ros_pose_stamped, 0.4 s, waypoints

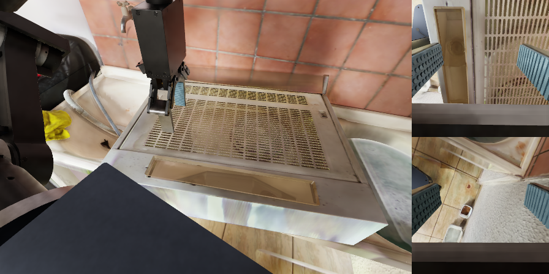R 355 -499 259, 30 -1 -95, 60 -77 20, 84. L 334 257 257, -1 0 -100, 93 37 -1, 78. Base. Head 32 47. Camera 100 31 528, 58 37 -72, 54 -84 0
right_pose: {position: {x: 0.3547, y: -0.4989, z: 0.2587}, orientation: {x: 0.931, y: 0.331, z: 0.144, w: 0.054}}
right_gripper: {position: 0.0844}
left_pose: {position: {x: 0.3345, y: 0.2570, z: 0.2573}, orientation: {x: -0.563, y: -0.826, z: 0.001, w: 0.003}}
left_gripper: {position: 0.0777}
base: {forward: 0.0000, left: 0.0000, turn_left: 0.000}
head: {pan: 0.564, tilt: 0.813}

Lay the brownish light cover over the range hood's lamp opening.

right_pose: {position: {x: 0.3548, y: -0.4989, z: 0.2587}, orientation: {x: 0.931, y: 0.331, z: 0.144, w: 0.054}}
left_pose: {position: {x: 0.3167, y: 0.3192, z: 0.2825}, orientation: {x: -0.562, y: -0.827, z: 0.009, w: -0.002}}
left_gripper: {position: 0.0803}
base: {forward: 0.0000, left: 0.0000, turn_left: 0.004}
